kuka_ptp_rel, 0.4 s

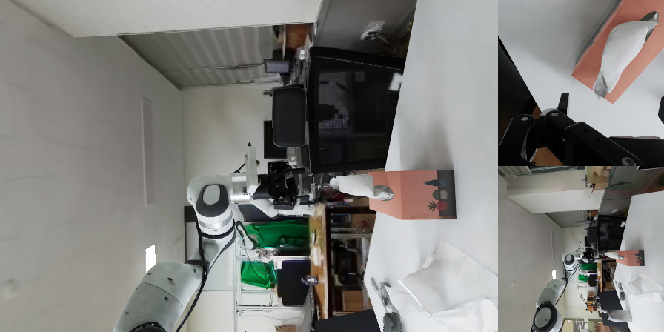R joints -5 53 2 -56 0 112 -75, 796 -57 319, 8 0 -100, -93 35 -7, 84. Camera 97 -609 421, 82 57 8, 5 7 -100

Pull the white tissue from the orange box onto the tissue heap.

PTP_REL {A1 0.08, A2 3.16, A3 -0.04, A4 -2.01, A5 -0.06, A6 5.20, A7 0.05}
